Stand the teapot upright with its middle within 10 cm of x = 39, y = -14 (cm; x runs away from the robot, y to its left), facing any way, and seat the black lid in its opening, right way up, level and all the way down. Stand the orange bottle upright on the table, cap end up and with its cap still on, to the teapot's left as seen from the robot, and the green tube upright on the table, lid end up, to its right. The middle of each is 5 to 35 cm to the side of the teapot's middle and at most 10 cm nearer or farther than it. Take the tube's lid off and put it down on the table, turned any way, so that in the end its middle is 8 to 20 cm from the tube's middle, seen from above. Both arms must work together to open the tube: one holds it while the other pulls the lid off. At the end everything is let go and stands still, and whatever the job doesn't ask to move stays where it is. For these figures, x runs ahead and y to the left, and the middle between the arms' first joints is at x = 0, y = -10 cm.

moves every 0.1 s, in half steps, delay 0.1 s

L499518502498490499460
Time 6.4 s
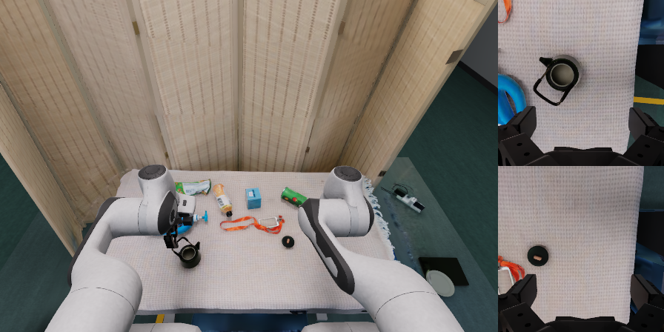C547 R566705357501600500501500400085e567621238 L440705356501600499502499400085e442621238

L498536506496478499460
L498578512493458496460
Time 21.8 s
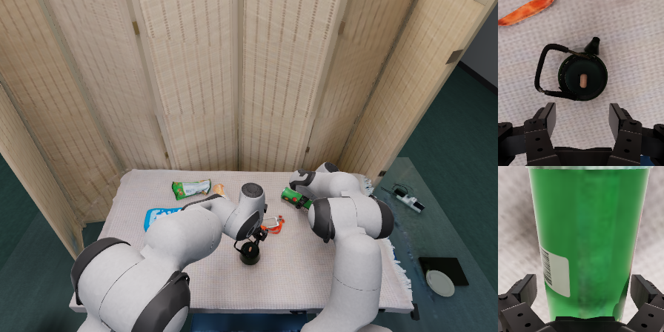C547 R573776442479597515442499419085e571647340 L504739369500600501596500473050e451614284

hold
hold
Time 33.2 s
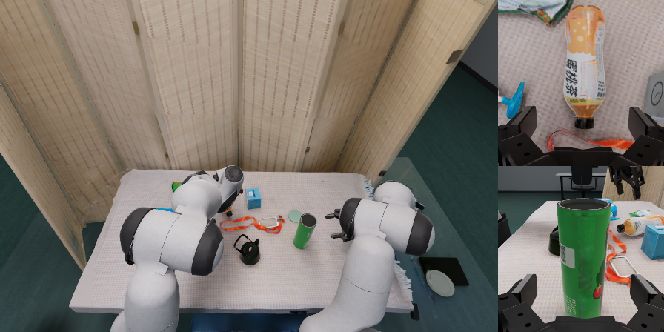C547 R589745388403526498498501600084e590645334 L477747425485593534592500539084e461626312

hold
hold
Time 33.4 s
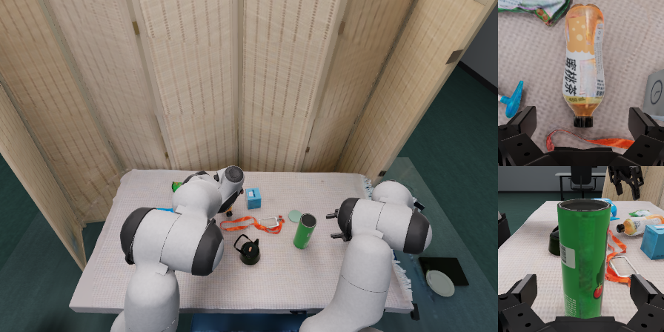C547 R589745388403526498498501600084e589645335 L477747425485593534592500539084e461626312

hold
hold
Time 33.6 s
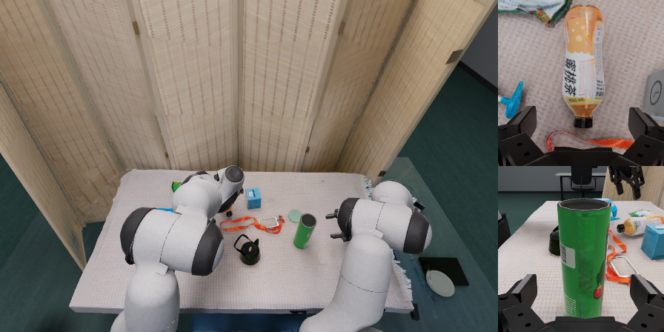C547 R589745388403526498498501600084e589645335 L477746426485593534592500539084e461626312

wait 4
L494518511
L491534520
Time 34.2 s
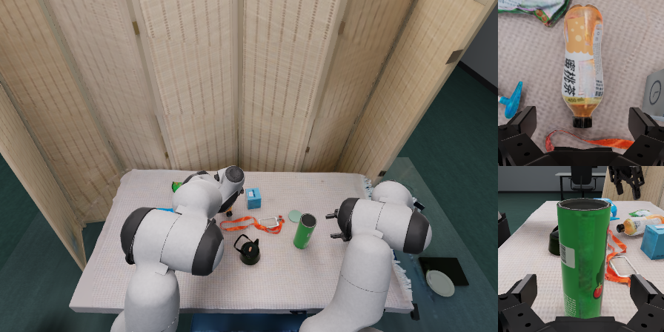C547 R589745388403526498498501600084e589645335 L477747426485593534592500539084e461626313

L483570541
L481594553
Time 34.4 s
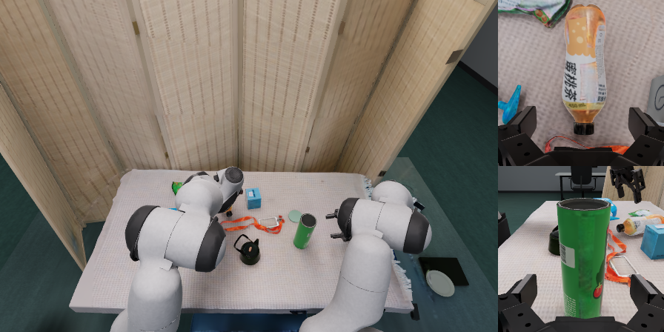C547 R589745388403526498498501600084e589645335 L475753429485593534592501539084e463631318

L480606557
L484604551
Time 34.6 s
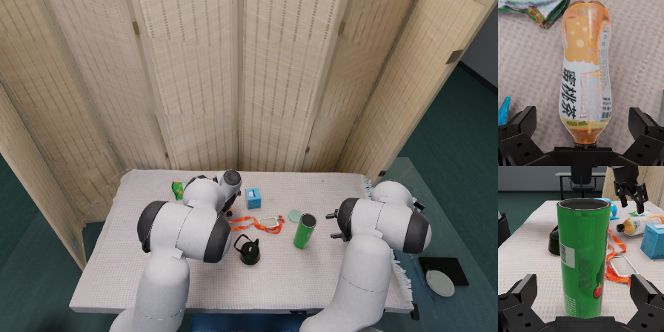C547 R589745388403526498498501600084e589645335 L473765435485593534592501539084e466638326

L491570535
L495548523
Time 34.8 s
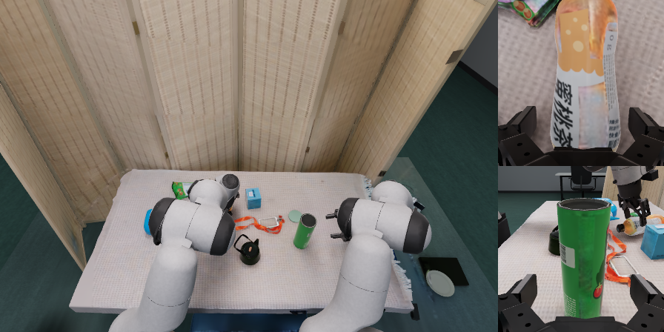C547 R589745388403526498498501600084e589645335 L471775439485593534592501539084e467644331

L499516510
L501502503
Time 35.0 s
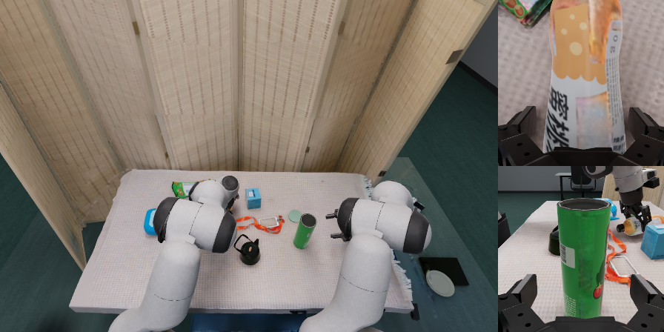C547 R589745388403526498498501600084e589645335 L471777440485593534592501539084e467646333

L500496500
hold
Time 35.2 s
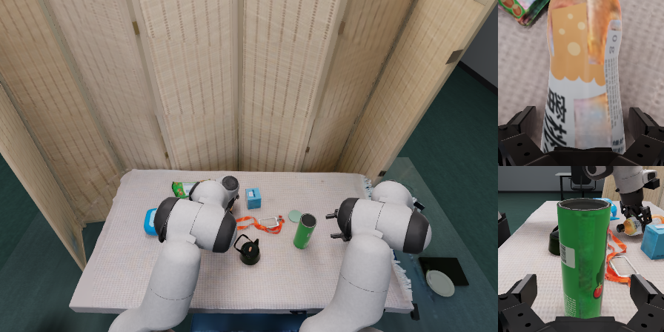C547 R589745388403526498498501600084e589645335 L471777440485593534592500539084e467647334

hold
hold
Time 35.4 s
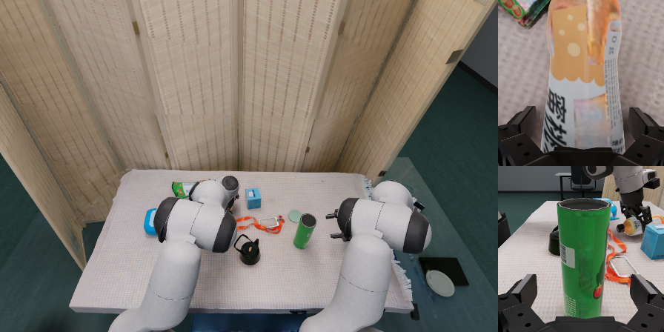C547 R589745388403526498498501600084e589645335 L471777440485593534592500539084e467647334

hold
hold
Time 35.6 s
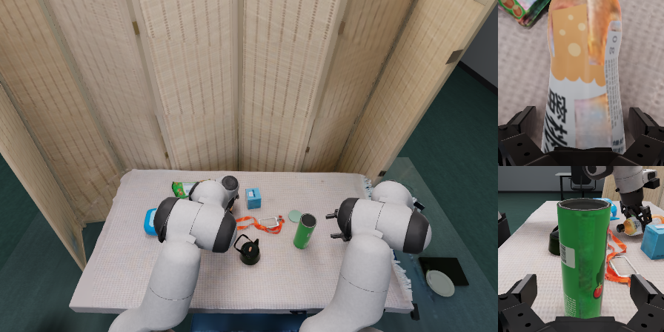C547 R589745388403526498498501600084e589645335 L471777440485593534592500539084e467647334

hold
hold
L500500500500500500460
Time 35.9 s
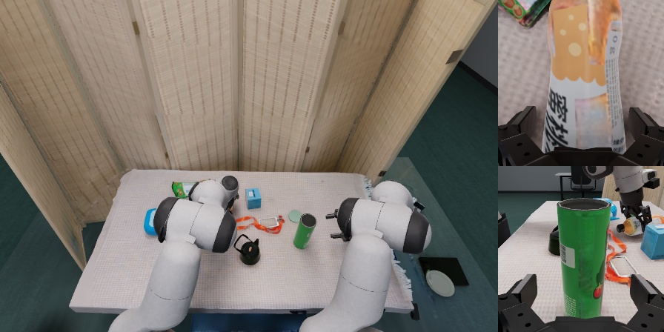C547 R589745388403526498498501600084e589645335 L471777440485593534592500539084e467647334

L500500500500500500460
L500498500500500500460
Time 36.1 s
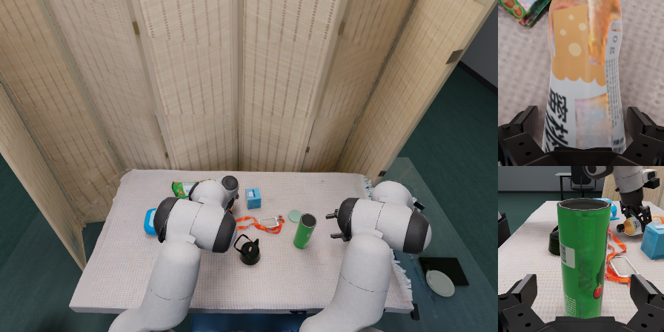C547 R589745388403526498498501600084e589645335 L471777440485593534592500539077e467647334

L500498500500500500460
L501484498500500500460
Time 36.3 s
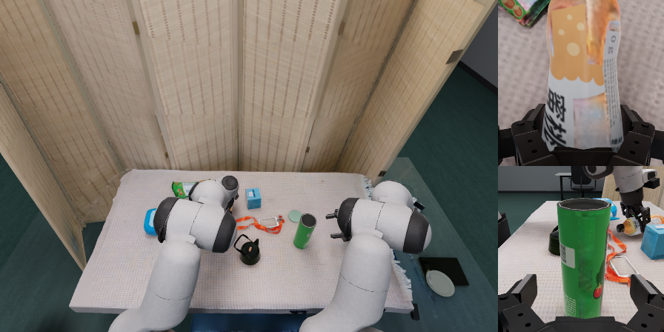C547 R589745388403526498498501600084e589645335 L471776440485593534592500539064e467647334

L501470498498500499460
L497434484487506502460
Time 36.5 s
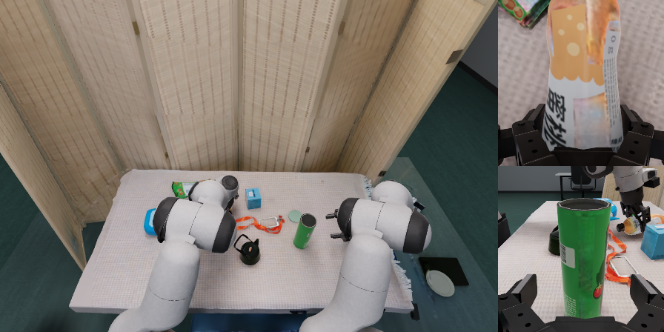C547 R589745388403526498498501600084e589645335 L471775440486593534592500538064e467645333

L495412471475512505490
L489396448458522507490
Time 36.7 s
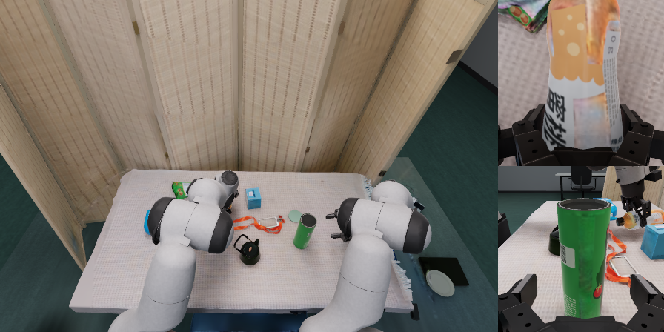C547 R589745388403526498498501600084e589645335 L471765437485595527594505534064e463639328

L488400433444530509490
L487422422438532510490
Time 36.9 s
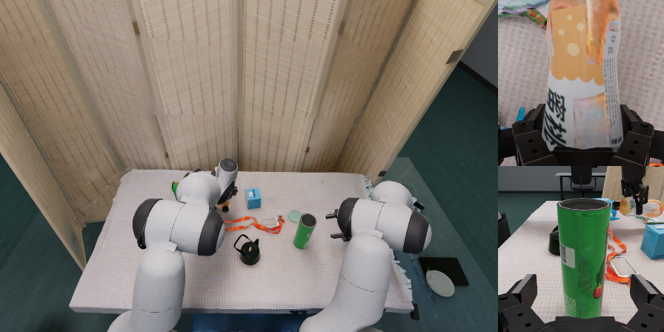C547 R589745388403526498498501600084e589645335 L469757432484598515596512525064e459635325

L486434424442530511490
L485464415442530511490
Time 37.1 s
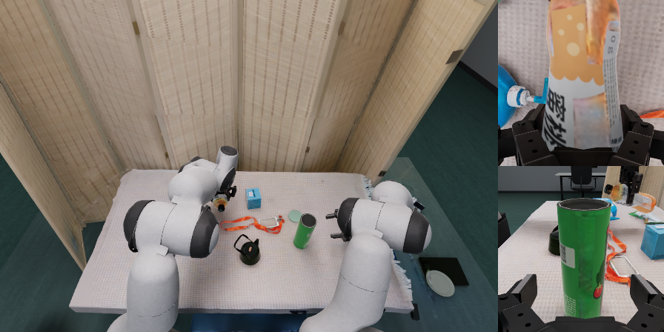C547 R589745388403526498498501600084e589645335 L467747421480598491598521506064e457632323

L484474413442530511490
L481488414444530511490
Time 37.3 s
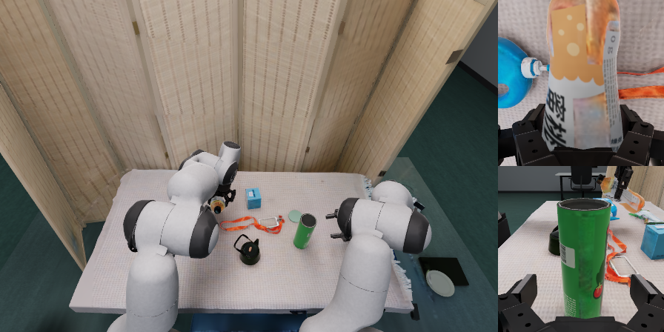C547 R589745388403526498498501600084e589645335 L466745414476594477597523494064e457632323

L481494416444532511490
L481500416443532513490
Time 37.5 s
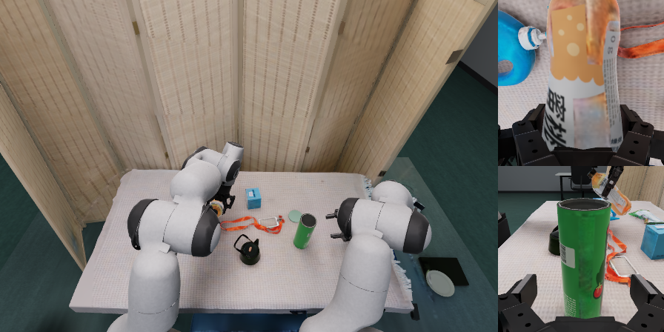C547 R589745388403526498498501600084e589645335 L464744404469587461595523477064e458634325

L482500419443532513490
L479504422443532513490
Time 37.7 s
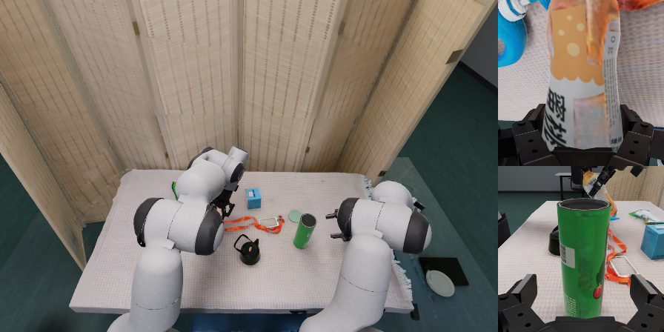C547 R589745388403526498498501600084e589645335 L462744394460576448590520461064e460637328

L479506422445532514490
L481514429448530513490
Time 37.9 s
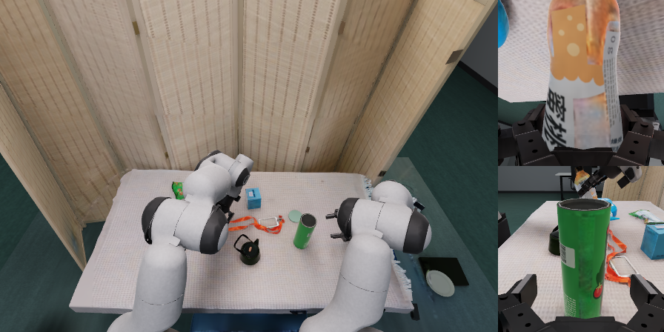C547 R589745388403526498498501600084e589645335 L460745383448558437582512444064e464642331

L485520434450528511490
L488534460468520509490
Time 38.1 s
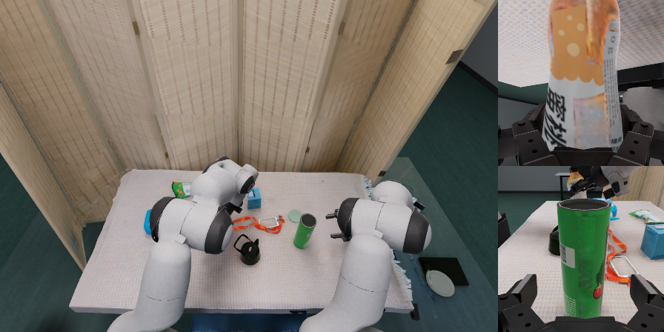C547 R589745388403526498498501600084e589645335 L459746378442547433577505436064e466645332

L490544484486512506490
L494534500
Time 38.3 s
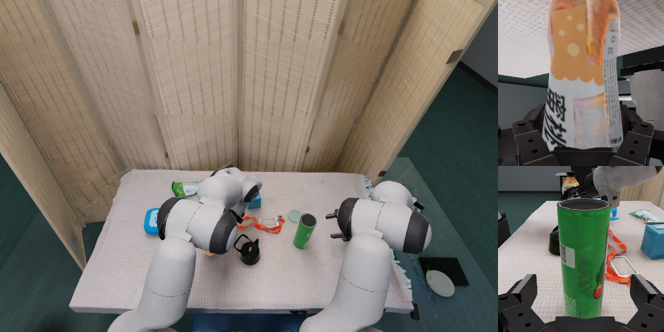C547 R589745388403526498498501600084e589645335 L458751374437538433573500431064e468648335

L495520503
L498508506
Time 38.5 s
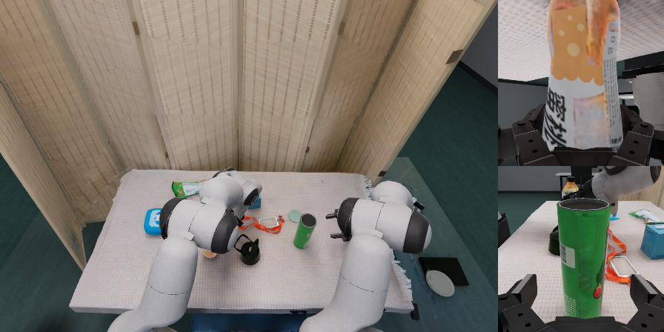C547 R589745388403526498498501600084e589645335 L458754373436537433572499430064e469650336

L498504506
L499502504
